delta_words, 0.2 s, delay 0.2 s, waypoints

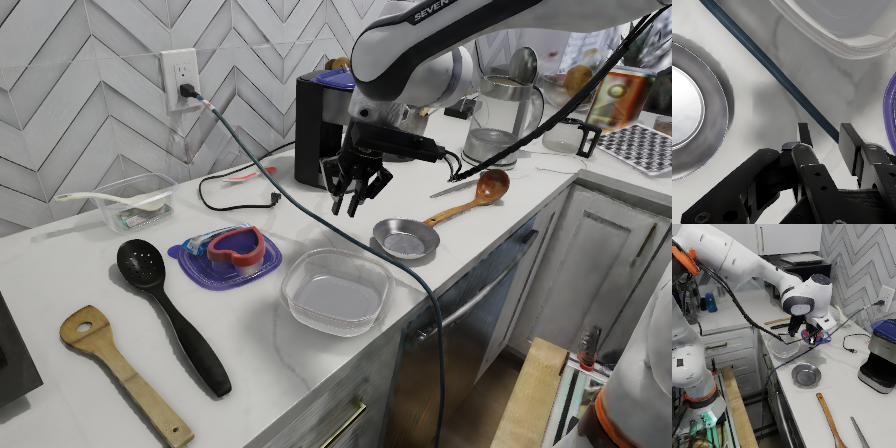R 40 382 664, -22 97 -10, -94 -23 -25, 27. Camera 476, 3 53 85, 100 -6 0

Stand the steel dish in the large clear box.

R right 78 down 9 away 16 tipnear 1 ccw 2 tipleft 9 close 4
